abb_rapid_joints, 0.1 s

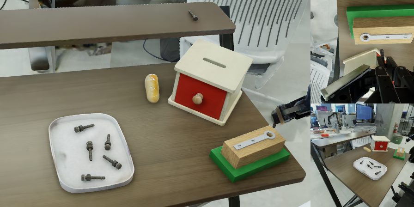R joints -26 15 -1 -135 81 156 -121, 512 -228 141, 53 18 -83, -33 95 0, 13. Camera -97 213 690, 74 -22 -63, -17 -98 15
MoveAbsJ [-26.4,14.7,-0.8,-134.8,80.7,155.5,-120.8], vmax, fine, tool0;
g_MoveTo 13.0;

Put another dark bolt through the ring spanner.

MoveAbsJ [-29.5,20.7,-0.6,-128.6,84.8,150.2,-128.7], vmax, fine, tool0;
g_MoveTo 0.0;
